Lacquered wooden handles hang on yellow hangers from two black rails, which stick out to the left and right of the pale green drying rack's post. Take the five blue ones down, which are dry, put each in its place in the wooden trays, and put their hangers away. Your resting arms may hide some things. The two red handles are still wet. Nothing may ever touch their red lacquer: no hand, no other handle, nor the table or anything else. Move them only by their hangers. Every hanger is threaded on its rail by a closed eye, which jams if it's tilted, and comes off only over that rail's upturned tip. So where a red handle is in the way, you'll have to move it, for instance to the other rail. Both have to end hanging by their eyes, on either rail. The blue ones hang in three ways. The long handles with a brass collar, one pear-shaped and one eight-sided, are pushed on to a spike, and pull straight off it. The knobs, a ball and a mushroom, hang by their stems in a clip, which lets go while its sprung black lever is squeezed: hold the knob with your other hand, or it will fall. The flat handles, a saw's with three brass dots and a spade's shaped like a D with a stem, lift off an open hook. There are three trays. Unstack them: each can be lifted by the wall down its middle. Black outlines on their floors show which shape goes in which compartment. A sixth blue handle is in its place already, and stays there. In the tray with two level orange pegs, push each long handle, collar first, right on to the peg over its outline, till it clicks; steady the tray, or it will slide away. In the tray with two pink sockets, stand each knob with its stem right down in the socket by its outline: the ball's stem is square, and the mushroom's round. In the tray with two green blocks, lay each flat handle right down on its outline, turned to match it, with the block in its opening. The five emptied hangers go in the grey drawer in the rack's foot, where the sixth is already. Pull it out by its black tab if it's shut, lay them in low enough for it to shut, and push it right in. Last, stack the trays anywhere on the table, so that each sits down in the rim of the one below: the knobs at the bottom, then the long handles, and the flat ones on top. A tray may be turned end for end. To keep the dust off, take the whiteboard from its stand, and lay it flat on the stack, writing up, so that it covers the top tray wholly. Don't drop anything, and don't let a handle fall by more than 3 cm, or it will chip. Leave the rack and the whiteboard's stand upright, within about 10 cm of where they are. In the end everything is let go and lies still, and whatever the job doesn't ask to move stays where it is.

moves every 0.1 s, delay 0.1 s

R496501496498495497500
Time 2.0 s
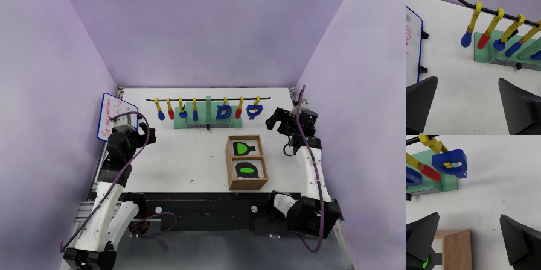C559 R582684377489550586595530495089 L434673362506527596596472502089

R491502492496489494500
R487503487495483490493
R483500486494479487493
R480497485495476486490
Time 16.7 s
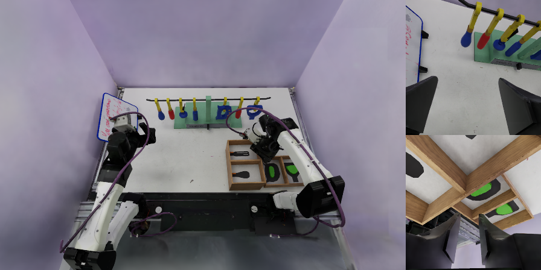C559 R569702338496600506560498580026 L434673361506527596596472502089

R468497500498471502500
R468499500498470502500
R468499501498471502500
R476498501499478502500
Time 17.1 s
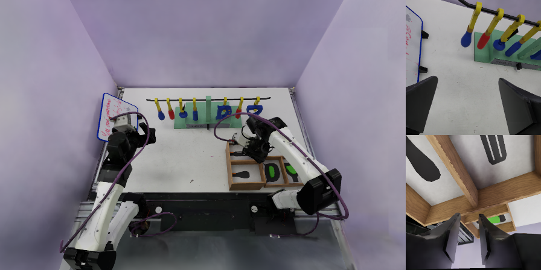C559 R561703339495600503537499593026 L434673361506527596596472502089

R477498502499480503500
R479498502500482503500
R478498503500482503500
R478498502500483504500
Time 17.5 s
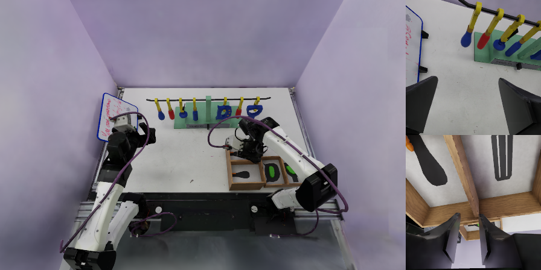C559 R556703339496600501520500598026 L434673361506527596596472502089

R481497503500485504500
R482497503500487504500
R481497503500487504500
R481498502500487504500
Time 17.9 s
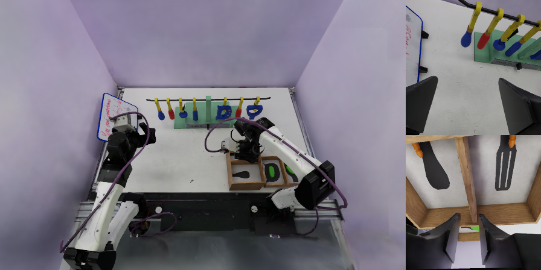C559 R553704339496600500509500600026 L434673361506527596596472502089

R482498502500488504500
R485497502500490504500
R488496502500493504500
R489496501500495504500
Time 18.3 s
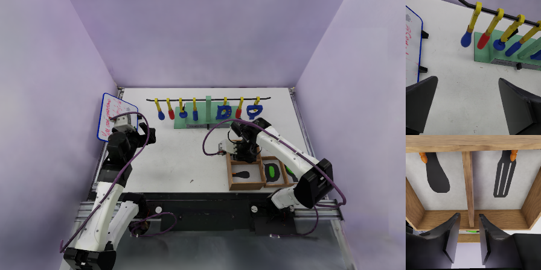C559 R551704340496600500502500600026 L434673361506527596596472502089

R490496501500495503500
R490496500500496503500
R490496500500496503500
R492497500499496503500
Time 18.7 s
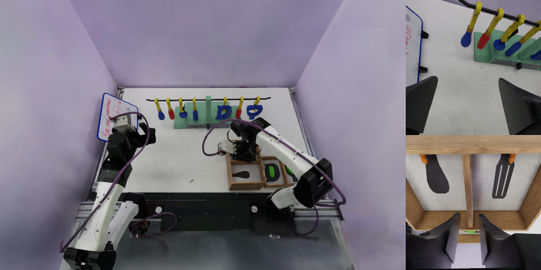C559 R549704340495600500500500600026 L434673361506527596596472502089

R496499499499498502500
R498500499
hold
hold
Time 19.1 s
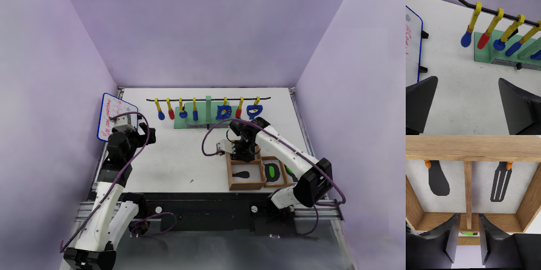C559 R548703340492600500498500600026 L434673361506527596596472502089

hold
R501507499
R501513499500499500500
R501520499
R502525498
R501525498
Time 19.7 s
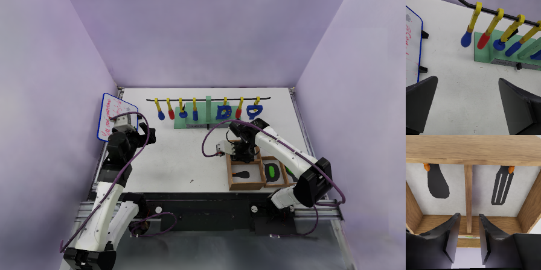C559 R548706340493600499497501600026 L434673361506527596596472502089

R500524500
R500517500
R499511501
R500506501
